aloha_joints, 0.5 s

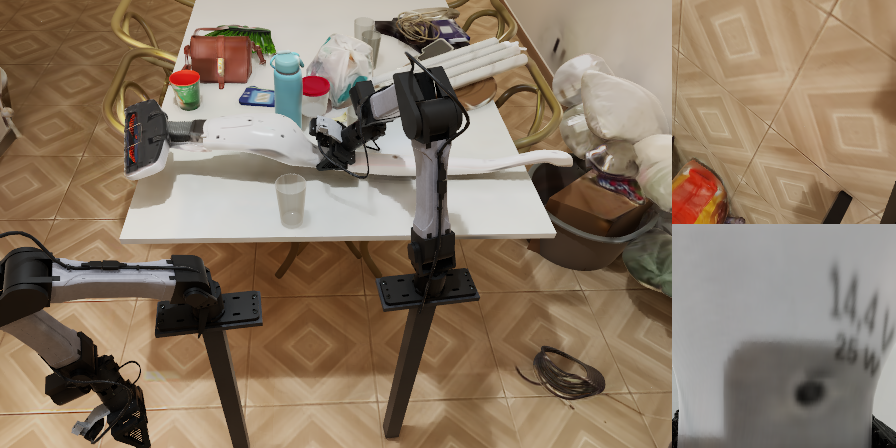R joints 10 110 67 -20 -38 -67, 402 -55 55, 25 66 -71, 97 -15 20, 61. L joints 101 158 54 -3 -32 -15, -120 405 -247, -45 -36 -82, 80 24 -55, 94. Camera -647 102 907, 68 -13 -72, -16 -99 3
[1.755, 2.765, 0.942, -0.059, -0.550, -0.265, 1.00, 0.168, 1.924, 1.177, -0.352, -0.658, -1.169, 0.65]

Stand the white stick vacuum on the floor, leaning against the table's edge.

[1.755, 2.765, 0.942, -0.059, -0.550, -0.265, 1.00, 0.171, 1.826, 1.259, -0.266, -1.111, -1.190, 0.21]
